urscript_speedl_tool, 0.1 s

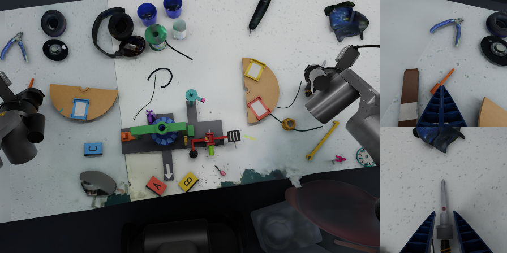R 415 807 297, 30 82 48, 85 0 -53, 31. L -526 823 249, -39 68 62, 85 0 53, 0. Camera 859, 0 99 17, 100 0 0

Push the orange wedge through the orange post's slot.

speedl(in_tool([0.000, 0.000, 0.000, 0.00, 0.00, 0.00]), a=5) # right
rq_move(179) # right
speedl(in_tool([-0.019, -0.032, -0.011, -0.42, -0.21, 0.42]), a=5) # left
rq_move(164) # left
